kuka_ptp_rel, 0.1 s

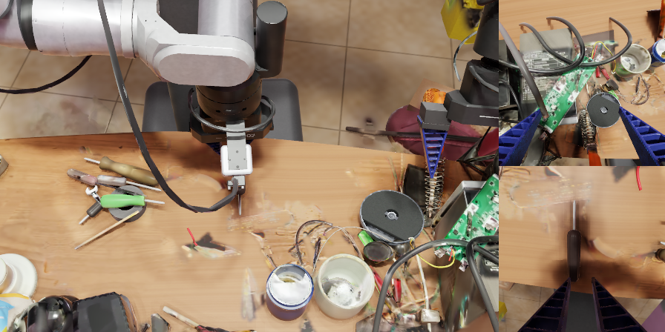R joints -55 -16 78 -94 -48 84 -4, 200 20 56, 0 1 -100, 7 -100 -1, 30. L joints 7 29 17 -130 38 86 92, 337 336 197, 53 -8 -84, -15 -99 0, 103. Camera 650 36 753, -52 2 -86, 3 100 0

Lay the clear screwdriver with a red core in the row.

R: PTP_REL {A1 -0.03, A2 -3.21, A3 0.50, A4 -2.75, A5 -0.57, A6 -0.67, A7 -3.16}
R: GRIP(30.6)
